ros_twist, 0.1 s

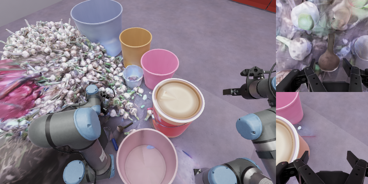R 375 -440 436, 50 0 -87, 2 -100 1, 87. L 449 354 27, 0 0 -100, -45 -89 0, 65. Camera -84 38 1083, 57 3 -82, 4 -100 -1

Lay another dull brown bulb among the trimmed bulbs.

right_twist: {linear: {x: 0.000, y: 0.000, z: 0.000}, angular: {x: 0.00, y: 0.00, z: 0.00}}
right_gripper: {position: 0.087}
left_twist: {linear: {x: -0.030, y: 0.011, z: 0.165}, angular: {x: -0.01, y: 0.02, z: 0.19}}
left_gripper: {position: 0.059}
